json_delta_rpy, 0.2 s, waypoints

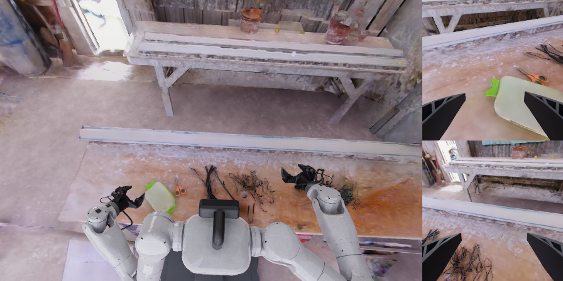R 363 -357 289, 82 29 -49, 30 -95 -7, 89. L 251 408 149, 74 -33 -59, -40 -92 2, 90. Camera -130 31 1290, 53 1 -85, 5 -100 2

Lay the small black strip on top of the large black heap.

{"right": {"position": {"x": 21.4, "y": 28.7, "z": -20.3}, "rotation": {"roll": 3.0, "pitch": 3.0, "yaw": -1.9}}}
